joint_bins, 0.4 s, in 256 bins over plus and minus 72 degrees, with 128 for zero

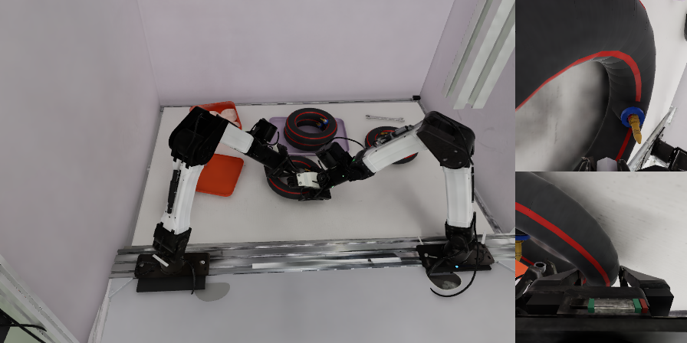R joints 56 111 60 4 -9 -44, 242 10 30, 22 64 -74, -92 -11 -37, 43. L joints -38 116 69 -4 36 -59, 313 23 55, 2 -77 -63, 12 -63 77, 11. Camera -560 187 939, 71 -3 -71, -4 -100 0

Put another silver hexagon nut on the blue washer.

128 128 128 128 128 128 92 128 128 128 128 128 129 0
